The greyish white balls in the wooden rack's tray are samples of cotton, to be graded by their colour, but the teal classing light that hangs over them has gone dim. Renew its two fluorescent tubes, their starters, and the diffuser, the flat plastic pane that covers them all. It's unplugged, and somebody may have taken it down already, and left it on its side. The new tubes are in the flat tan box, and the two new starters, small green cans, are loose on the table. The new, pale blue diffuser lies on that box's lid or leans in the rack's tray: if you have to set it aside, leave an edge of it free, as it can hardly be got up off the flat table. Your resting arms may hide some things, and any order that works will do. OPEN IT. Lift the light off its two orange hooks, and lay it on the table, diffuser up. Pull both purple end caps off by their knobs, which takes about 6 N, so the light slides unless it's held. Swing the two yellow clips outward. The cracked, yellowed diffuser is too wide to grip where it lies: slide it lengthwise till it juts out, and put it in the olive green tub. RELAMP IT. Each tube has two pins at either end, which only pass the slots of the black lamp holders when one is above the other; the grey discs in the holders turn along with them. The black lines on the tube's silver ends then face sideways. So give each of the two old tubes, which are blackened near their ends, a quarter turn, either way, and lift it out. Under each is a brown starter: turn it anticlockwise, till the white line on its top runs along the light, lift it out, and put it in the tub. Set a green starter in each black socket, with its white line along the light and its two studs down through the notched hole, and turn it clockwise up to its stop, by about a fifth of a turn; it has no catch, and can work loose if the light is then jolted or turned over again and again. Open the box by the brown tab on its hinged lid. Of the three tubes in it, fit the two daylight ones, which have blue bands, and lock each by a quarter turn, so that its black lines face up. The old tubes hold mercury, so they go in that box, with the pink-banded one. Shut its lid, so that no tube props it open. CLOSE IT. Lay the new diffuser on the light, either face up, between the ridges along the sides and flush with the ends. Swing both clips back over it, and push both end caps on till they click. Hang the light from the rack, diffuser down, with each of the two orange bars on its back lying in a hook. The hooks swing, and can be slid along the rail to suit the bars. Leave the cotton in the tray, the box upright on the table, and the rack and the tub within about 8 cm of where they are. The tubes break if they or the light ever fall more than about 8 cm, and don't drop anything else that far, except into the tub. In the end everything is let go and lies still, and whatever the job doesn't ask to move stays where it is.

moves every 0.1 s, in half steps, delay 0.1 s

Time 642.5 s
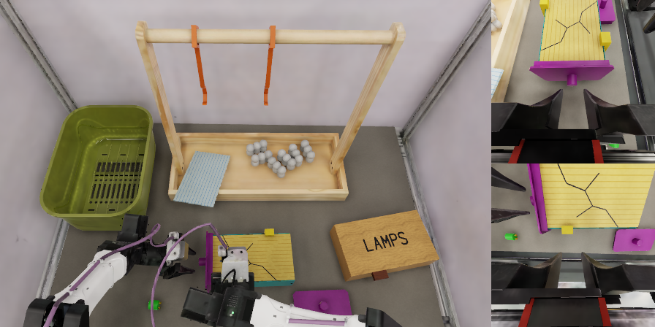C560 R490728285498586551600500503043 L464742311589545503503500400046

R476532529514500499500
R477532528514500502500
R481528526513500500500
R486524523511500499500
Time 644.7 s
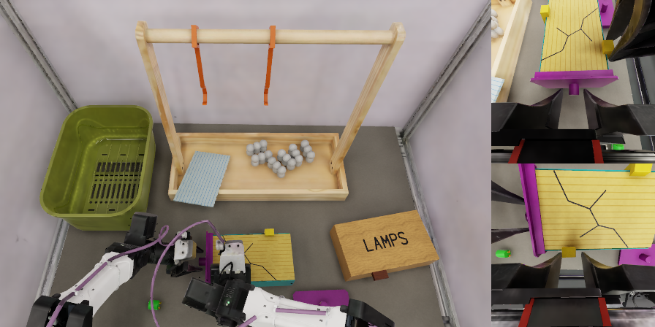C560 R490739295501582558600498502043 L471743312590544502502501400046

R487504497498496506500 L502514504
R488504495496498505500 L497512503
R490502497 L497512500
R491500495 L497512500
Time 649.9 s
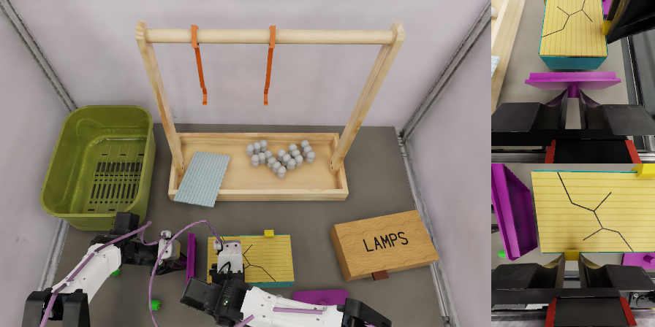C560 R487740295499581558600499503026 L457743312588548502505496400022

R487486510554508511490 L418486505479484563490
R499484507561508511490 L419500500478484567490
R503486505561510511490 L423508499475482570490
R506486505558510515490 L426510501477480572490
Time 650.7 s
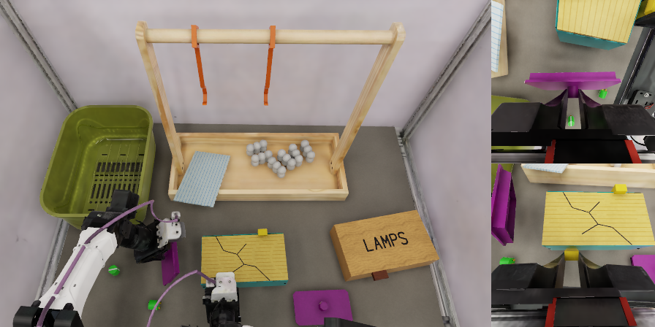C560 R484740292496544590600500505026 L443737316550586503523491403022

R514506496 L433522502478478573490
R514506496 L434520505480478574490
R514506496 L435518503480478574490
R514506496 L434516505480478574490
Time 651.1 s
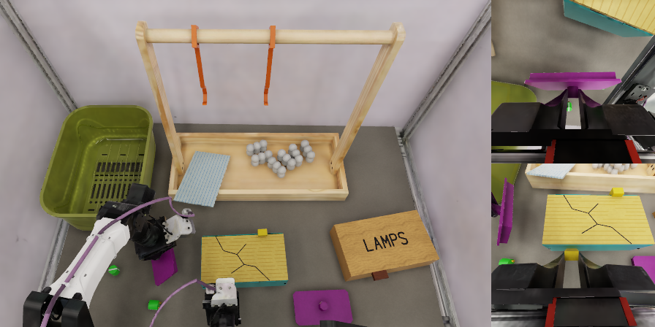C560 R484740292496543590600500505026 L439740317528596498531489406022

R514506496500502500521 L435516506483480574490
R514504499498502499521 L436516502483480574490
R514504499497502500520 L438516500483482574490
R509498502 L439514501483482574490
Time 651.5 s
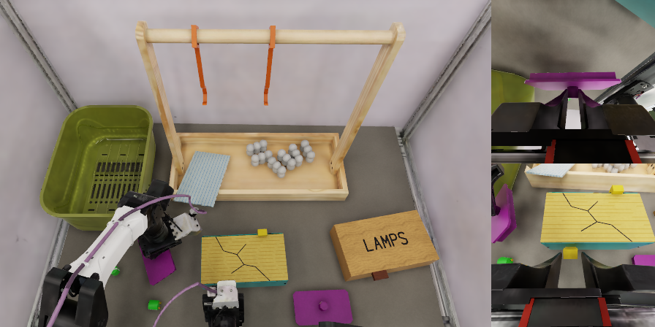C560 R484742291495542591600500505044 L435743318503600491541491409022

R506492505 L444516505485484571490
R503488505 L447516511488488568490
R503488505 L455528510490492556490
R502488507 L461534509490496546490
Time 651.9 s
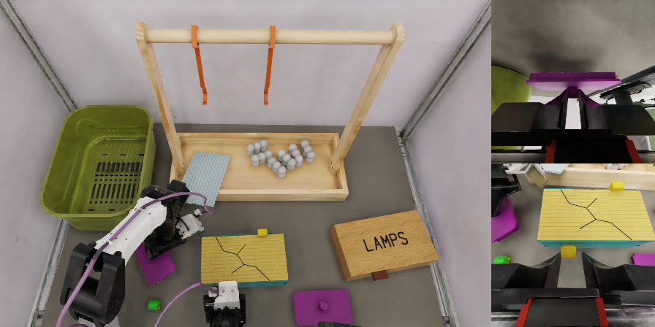C560 R485743291496543590600499505045 L432749319480597483550495413022

R501488506 L464530506493500536490
R498484493 L468522507497502529490
R500482482 L471514510499506523490
R499484476 L472510508498506522490
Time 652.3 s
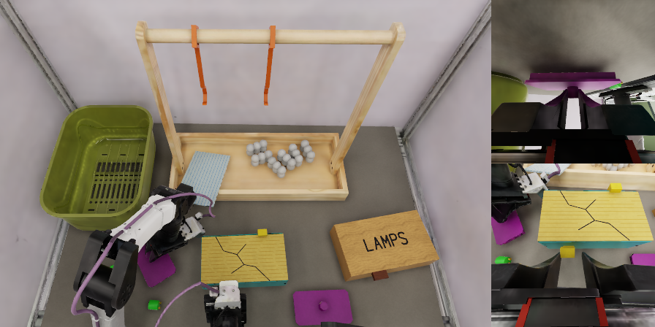C560 R486742291496543590600500505045 L431754319473594478553496415022

R495480475 L472512503496506520490
R492478475 L472512500495506522490
R491478480 L472512500496506520490
R490478481 L470512499495506522490
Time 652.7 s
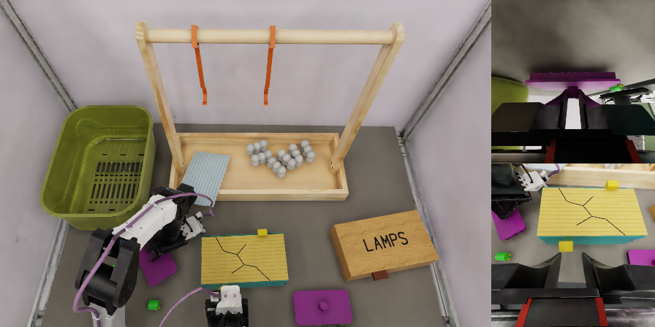C560 R487741288496544590600499505046 L431756319473594479553497415022

R491482482 L470514496493508520490
R492484485 L470514496493508520490
R491488490 L470514496493508520490
R489490494 L471512497495508519490
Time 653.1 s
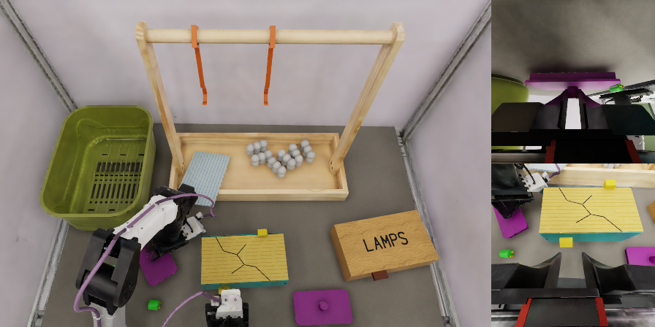C560 R487739285496544590600500504046 L431756319471594479553497415022

R488490498 L471512497495506519490
R486492498 L471512497493506518490
R486492498 L473512498493506518490
R487494500 L476510498494506516490
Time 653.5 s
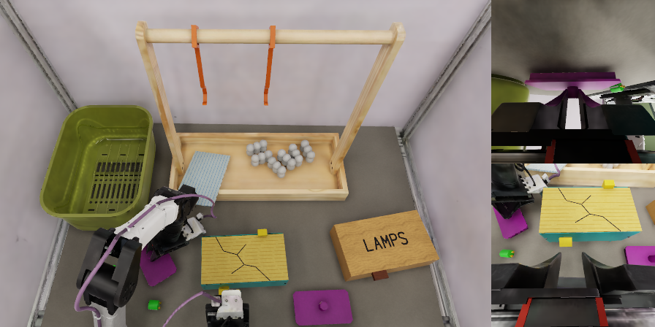C560 R486738285496544590600501504046 L431756319468593479552499415022

R493498499 L480508496495504512490
L484504497496502507490
R500504503 L488502498
L490502500
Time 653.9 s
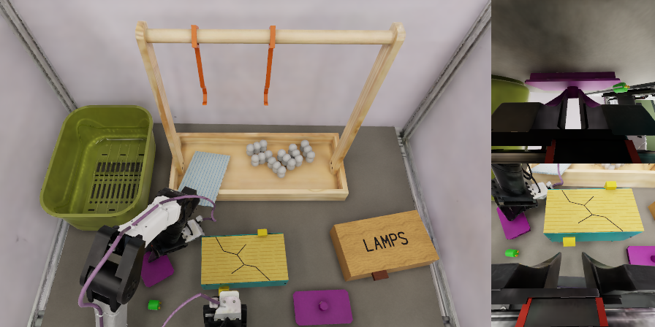C560 R485738284495544590600501504046 L429757319465591478551499414022

L493502499
L493502499
L493502499
L493502499
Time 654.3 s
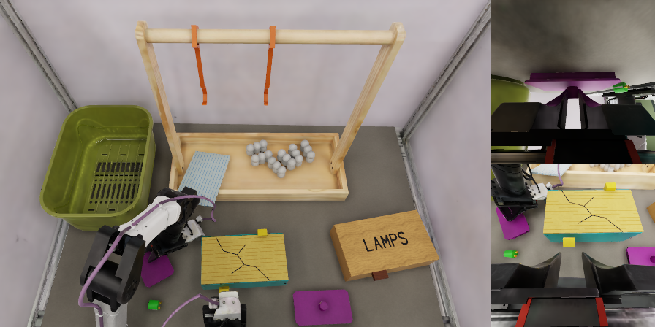C560 R485738285496543590600501504046 L429757319464591478551499414022

L493502499
L493502499
L493502499
L493502499
L493502499
R494490501493484496500 L493502499
R489480504488468493500 L493502499
R495470512483454489500 L493502499
R500460518478446489500 L493502499
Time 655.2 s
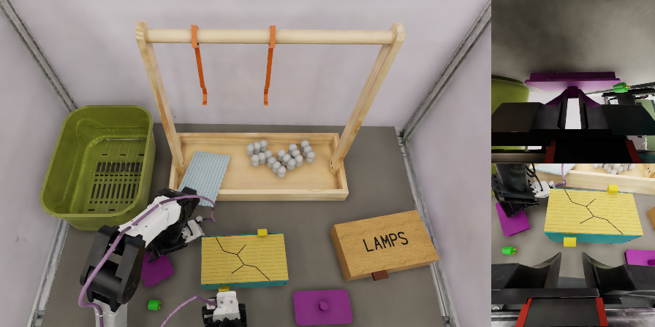C560 R486737285491544590599497511046 L429757319464591478551499414022

R504462527477442486500 L493502499
R505474525478436482500 L493502499
R506488521479432478460 L493502499499502502523
R507494516479428475460 L493502499499502502523
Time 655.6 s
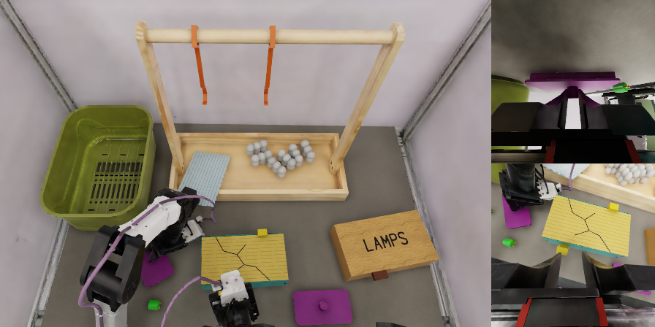C560 R490731291478552583595492531040 L429757319464591478551499414022

R509492518479428478465 L493502499499502502521
R510490516480426481500 L502492504
R511492515480424483500 L505492507
R513494513479424485500 L506494505
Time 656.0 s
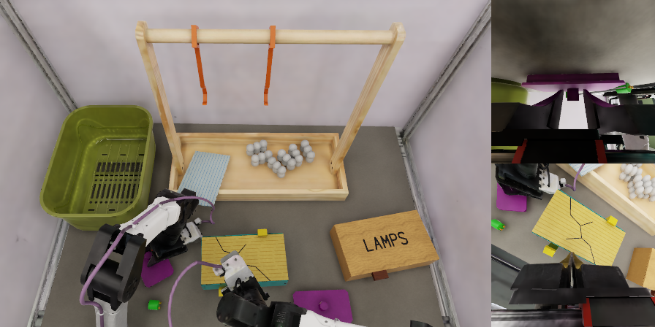C560 R496729297466562571583484554000 L428758318462590477550499413043

R512498510477422486500 L506494505
R514500509476422485500 L506494505
R511492509476420488500 L503472497500500500500
R505480512477420494500 L501452493497500500500
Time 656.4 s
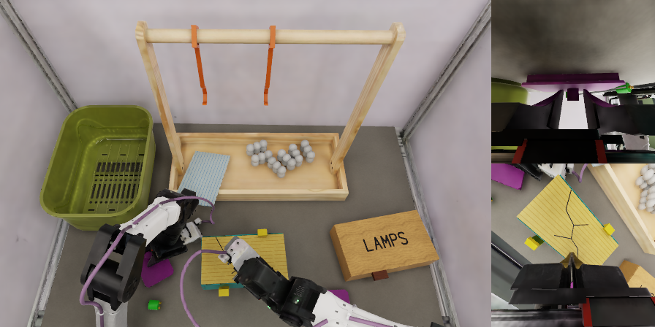C560 R503731303459574553565483574000 L428758318462590477550499413043

R503476518478420495500 L503438497500500500500
R507488516477420494500 L505428504504500498500
R508496515475422492500 L505440504505500497500
R510496513477424494500 L504452501
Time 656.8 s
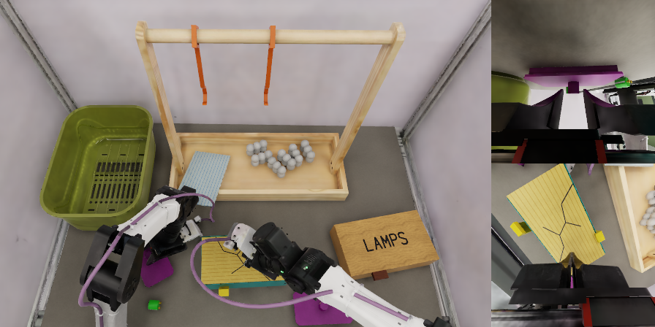C560 R509729311455584531538487591000 L428753319462590477550499413043

R506496515480434499500 L503466497
R501494514482444503500 L502474494
R497494510485454506500 L503476497
R489490501488464511500 L503476497
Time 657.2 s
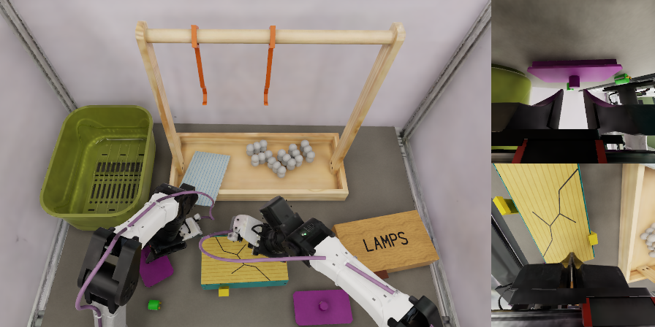C560 R513731317457589514517493598000 L428752319462590477550499413043

R486490498490468512500 L504478498
R484488500491472514500 L504482498
R482488506491476514500 L504490498
R482490509491478514500
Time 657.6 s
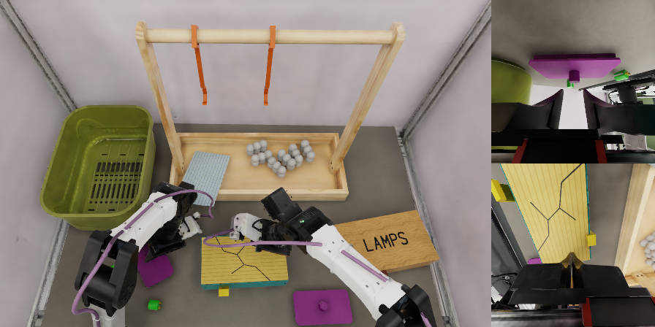C560 R514731318458590508509496600000 L428749319463590478550500413043

R484490507491478514500 L504504498
R484490507491480514500 L503506500
R482488506493482515500 L503506500
R480488499493484515500 L503506500
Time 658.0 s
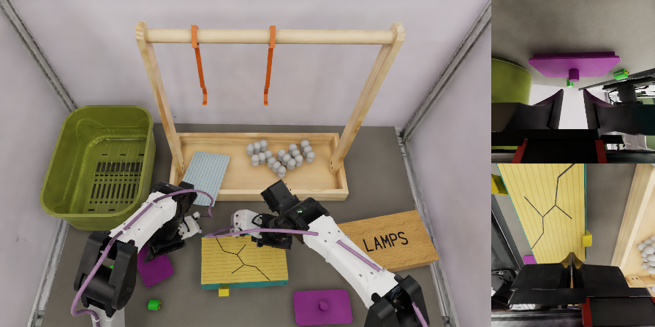C560 R515732321460592503503498600000 L428748319463590478550499413043

R480486493493488518500 L500504500
R478484492495490519500 L500504500
R478484492495492519500 L500504500
R477484494495492519500 L500504500
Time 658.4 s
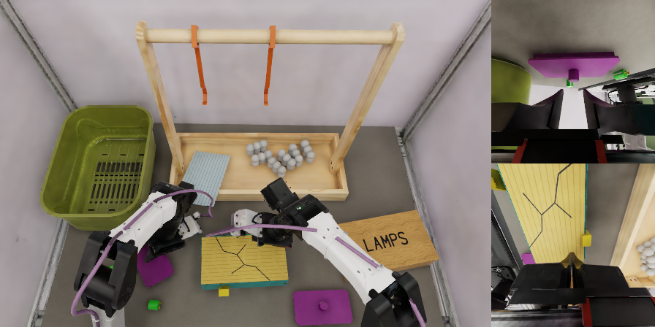C560 R516732322460592501500499600000 L428748319463590478550499413043

R477486494496492517500 L500504500
R480486493496494515500 L500504500
R482490493497496510500 L500504500
R488492495498498509500 L500504500
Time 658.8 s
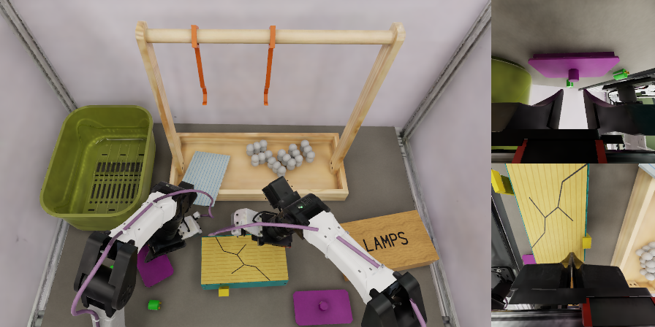C560 R514731321456590499498500600000 L428748319463590478550499413043

R494496498 L500504500
hold
hold
hold
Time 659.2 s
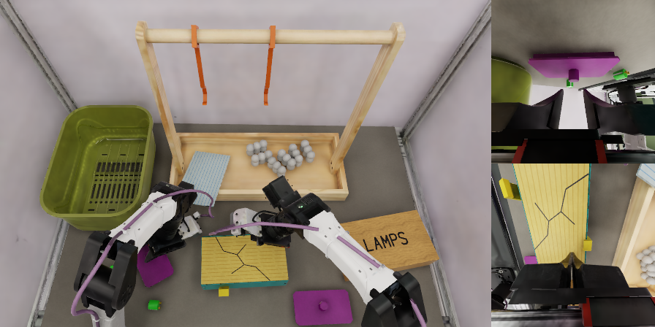C560 R513731321453588497497501600000 L428748319463590478550499413043

hold
R484506507504496501500
R464512515506492502500
R467524512504492501500
R474538507501494498500
R483536499
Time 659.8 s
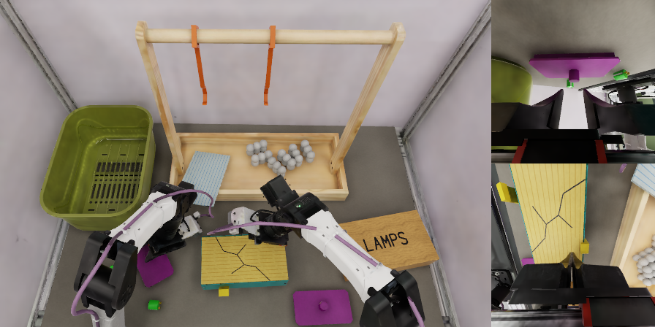C560 R510731322452588498495499600000 L428748319464591478550500413043

R491528498
R495526493497498495500
R498528490495498493500
R502528501495498493500
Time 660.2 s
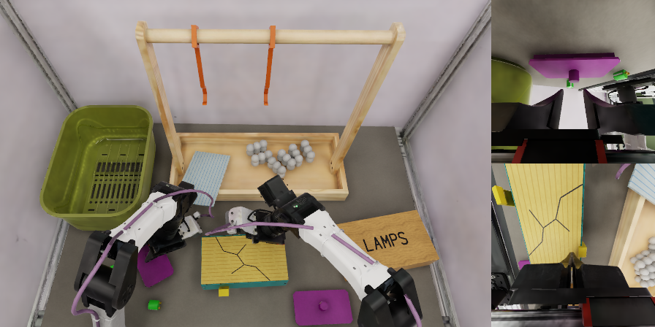C560 R509732323451587499495498600000 L428749319463590478550499413043

R506528515494498492500
R504524529495498493500
R502512541
R502498548
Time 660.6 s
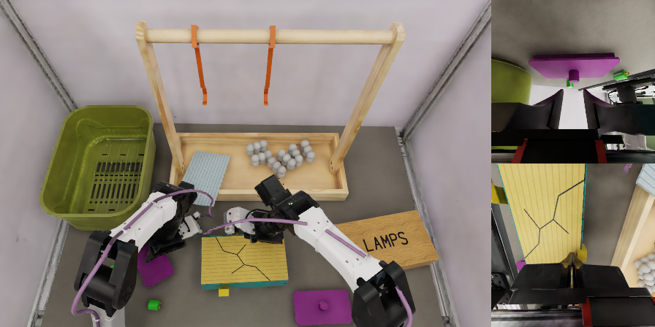C560 R508735325453588497493500600000 L428749319463590478550499413043

R502498551501502498500
R503502537
R504504524
R505502509
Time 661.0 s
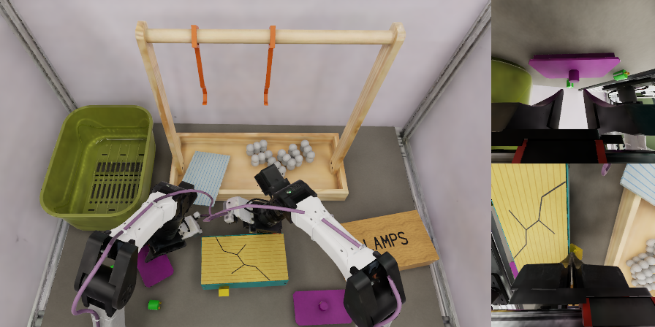C560 R508735331453588497494500600000 L428749319463590478550499413043

R504500508
R504486498498500499500
R503470487497498497500
R501454483
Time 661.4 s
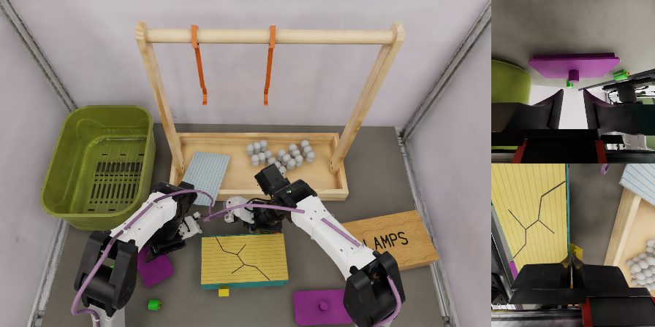C560 R508735331453588497494500600000 L428749319463590478550499413043

R501444480498500499500
R504456483
R504472483
R504478483
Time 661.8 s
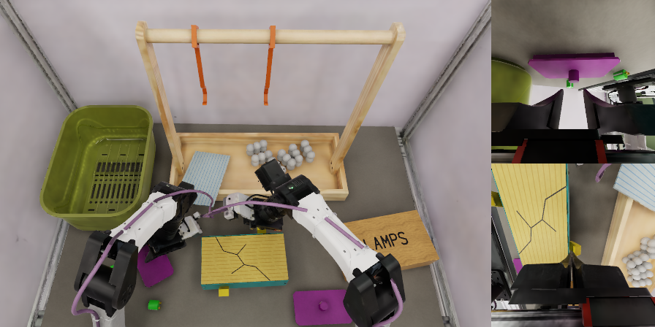C560 R508730331453588497494500600000 L428749319463590478550499413043

R502480486
R500478487
R499478489
R500478490
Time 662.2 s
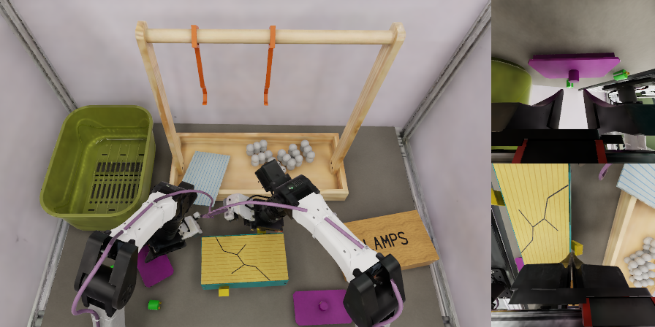C560 R508730330454588496494501600000 L428749319463590478550499413043

R501480493
R501488498
R502496501
R500504503
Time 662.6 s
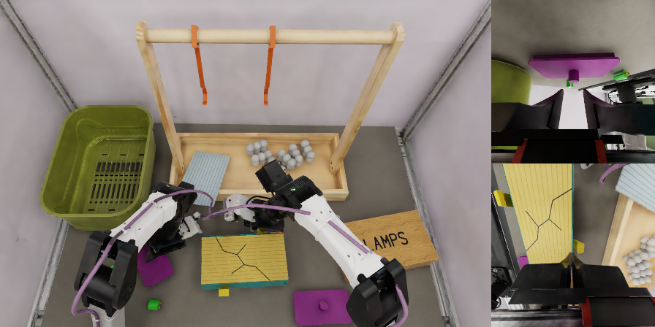C560 R508727329453588497494500600000 L428749319463590478550499413043

R500506503
R500506503
R500506503
R500508503
R500508503
R500506503
R500506503
R500506503
R503498497501496508500 L500470497501500498500
R505490494502494520500 L499440492504502498500
R506482489501494530500 L500412487505502497500
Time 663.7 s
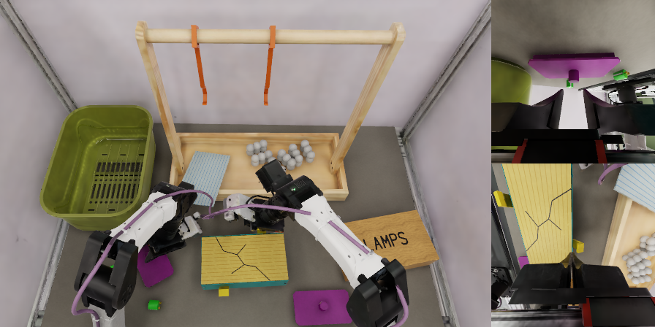C560 R508726329453588497494500600000 L428748319463590477550499413043

R506478487500492531500 L502408491509502495500
R514468483504492542500 L515408504521494484500
R519466474506488555500 L525418510529486475500
R535482458504488563500 L538442516531476466500
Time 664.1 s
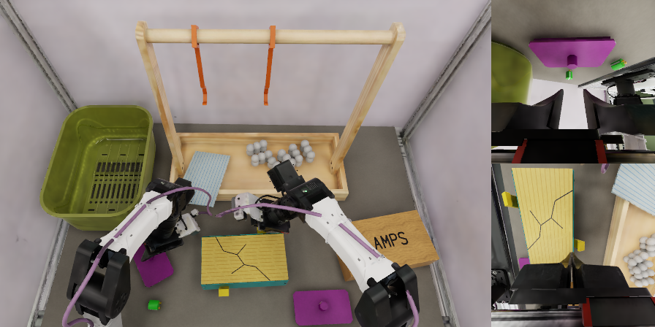C560 R511725327443582497494500600000 L428739318465592481550501414043

R543484458507486570500 L547460521533468460500
R540496458510486573500 L552476522533462457500
R539508457513482576500 L554488526534458453500
R533528457507488563500 L549492525531460456485
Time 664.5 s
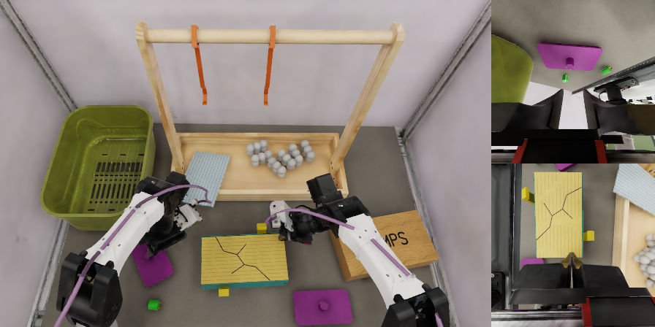C560 R522727321424565496495500600000 L434735319481597488560502420043

R530538460502492551500 L545494521526464459485
R528544463500498541500 L543494523524468462488
R520532470499498533500 L536492522521476468500
R506520477500498526500 L539492522522472464500
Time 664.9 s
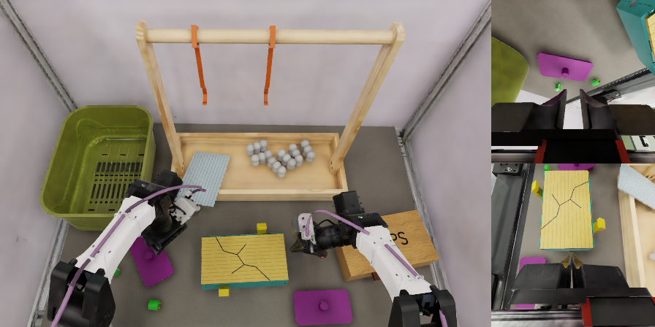C560 R529734316413550496496501600000 L438737320498600494572498431028

R496506486502496520500 L546488523526468459500
R490500487502496517500 L550484524527462452500
R492500485498496514500 L555480528528460448500
R493502484497498513500 L558476530526460444500
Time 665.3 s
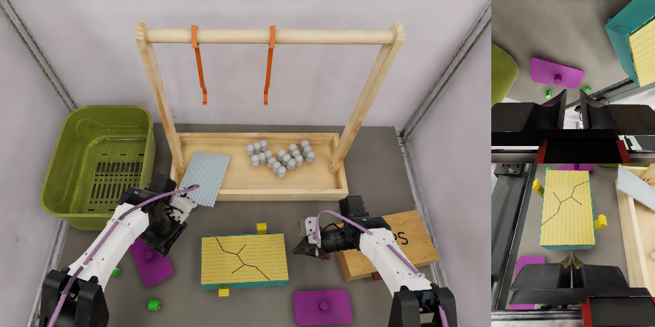C560 R530736316411546497496499600000 L442738319512599500580490441028

R491504482495498512500 L558472530526460441500
R493504484497498510500 L558466530523462438500
R495500491498498509500 L558458530524464437500
R497496497 L558450530522468435500
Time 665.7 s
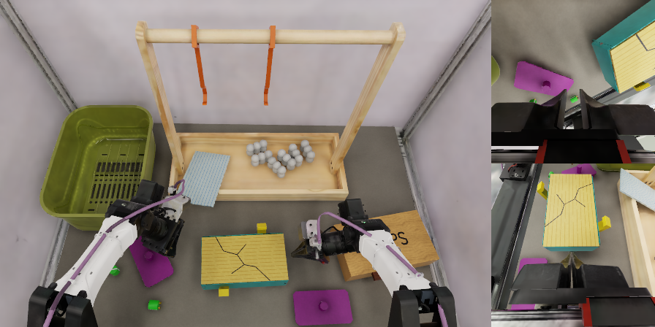C560 R529736314409542495494500600000 L448738319535593510587472459028

L557444529521472434500
L554434529519476433500
L549428528519478433500
R503502500 L546422526517480433500
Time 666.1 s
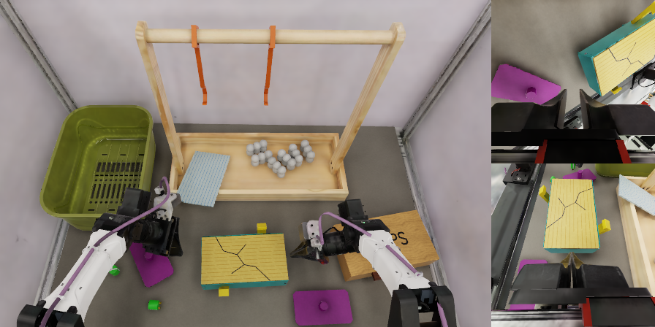C560 R529736314409540495494499600000 L453736319552583518584454469028

L545418521517482433500
L540412520517486433500
L537410518515488432500
L534406512515490432500
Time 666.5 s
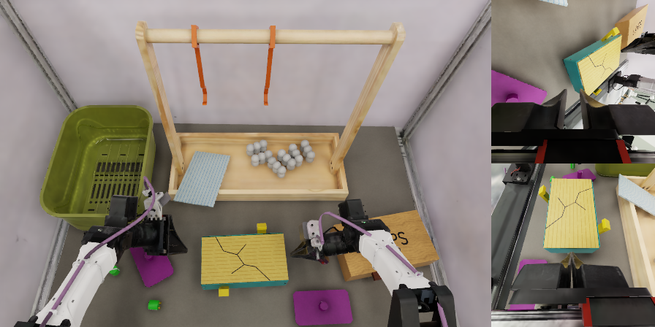C560 R529736314409540495494499600000 L457730319569567526572434479028

L529406506515490432500
L522406492515494432500
L517406483512498432500
L505410465510502435500
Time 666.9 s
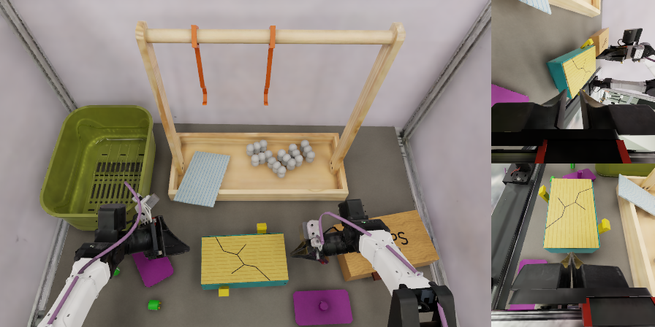C560 R529736314409540495494499600000 L459724317582547533553416487028

L497418451506508437500
L485436440502508442500
L476450438498506446500
L481488453496504458500
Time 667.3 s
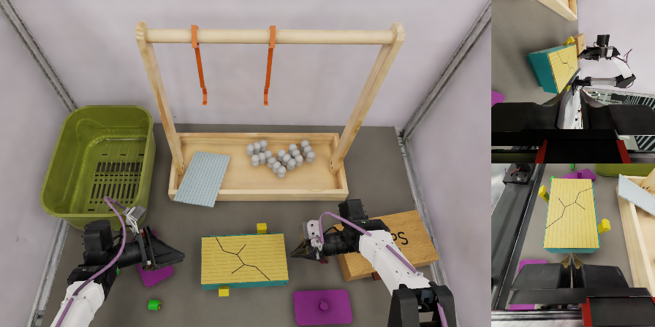C560 R529736314409540495494499600000 L458720310590525535528404495028

L489516470497504466500
L494532485501504477500
L495534496507506485500
L495522506518506491500
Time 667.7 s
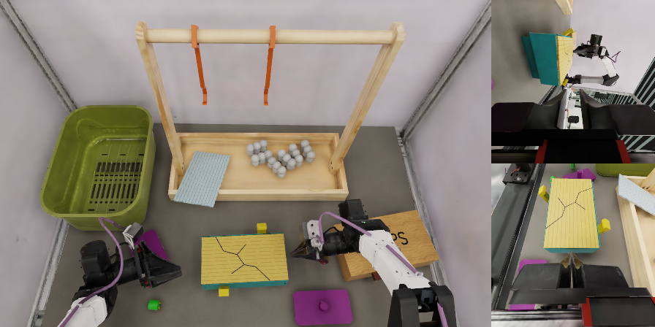C560 R529736314409540495494499600000 L456728304593514535511401510028

L496512507525508495500
L496508505527508496500
L496502502527508499500
L496498502527508499500
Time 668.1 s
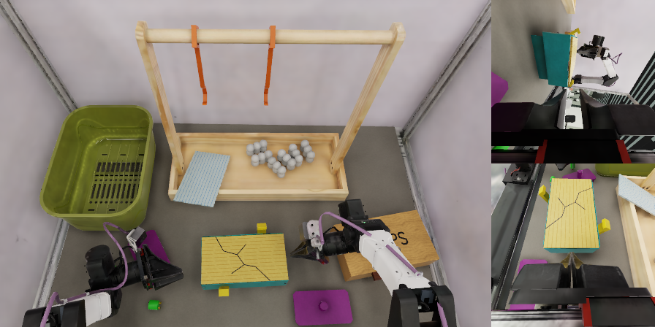C560 R529736314409540495494499600000 L456734304593512534508401511028

L496496502524506499500
L496500502521506499500
L497500500518506500500
L496500502518506500500
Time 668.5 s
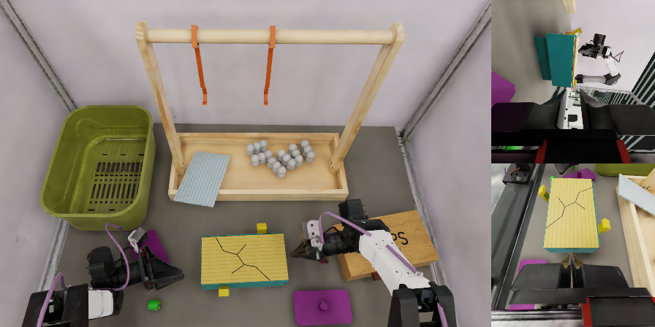C560 R529736314409540495494499600000 L456737304594510534508401509028

L496498502518506500500
L496494499518506500500
L496488499518504500500
L496484499518504500500
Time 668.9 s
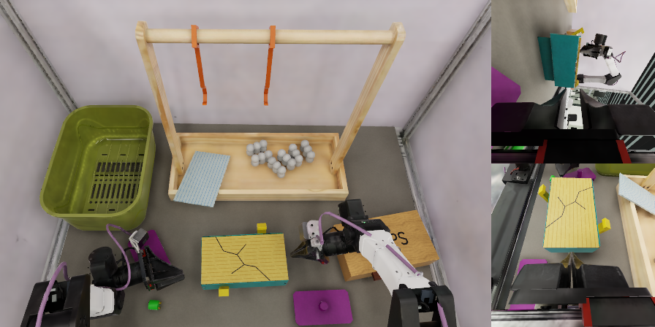C560 R529736314409541495494499600000 L456739304594510533508401509028

L496486499518504500500
L496486502516504500500
L496488502514504499500
L497490500508504499500
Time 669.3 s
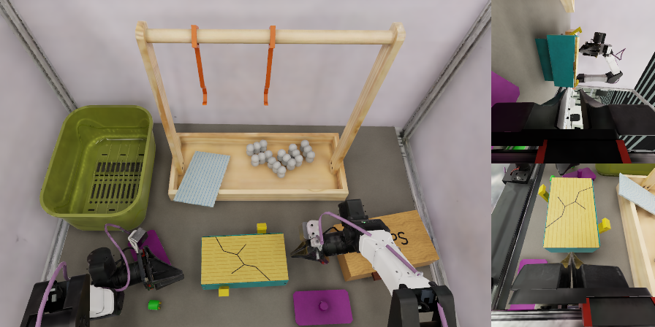C560 R529736314409541495494499600000 L456738304594509533508400504028

L499494502506502499500
L500496503
L500498503
hold
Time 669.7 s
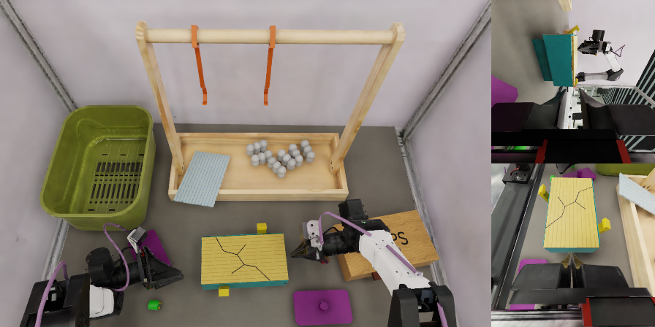C560 R529736314409541495494499600000 L455737304595507532507400500028

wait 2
R496500499500498500500
R490500497500496500500
R487502497
R487500500500494500500
R477500499501490498500
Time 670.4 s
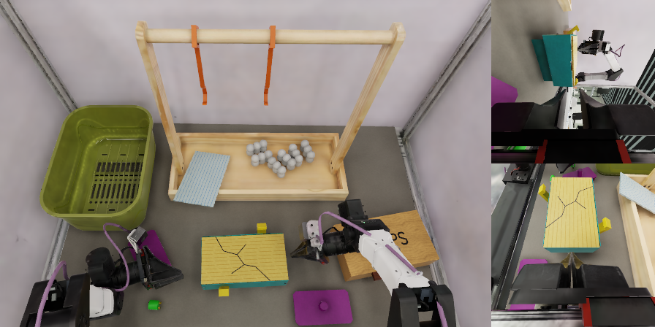C560 R529736314409541494494500600000 L455737304595507532507400500028

R467498499503488500500
R460498495503486500500
R459496497503484500500
R459496500503484500500
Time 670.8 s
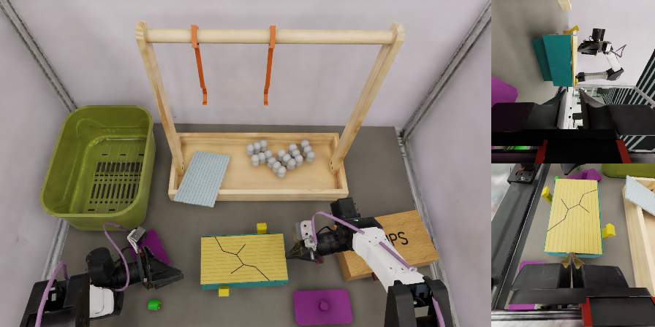C560 R525736313409541489488500599000 L455737304595507532507400500028

R457500501503484500500
R457502495503484500500
R460500495504484501500
R459498497504484501500
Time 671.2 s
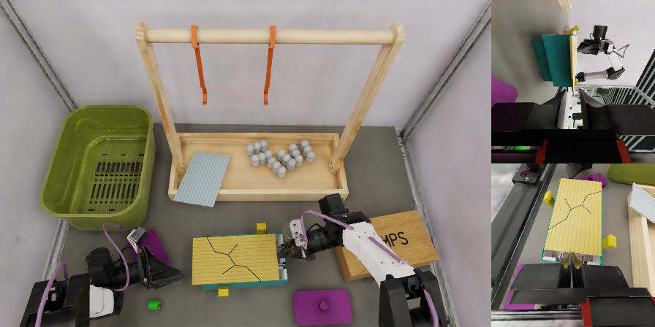C560 R519736313410541482481500598000 L455737304595507532507400500028

R457498498504484501500
R467498499504488501500
R481498497504492501500
R491498498
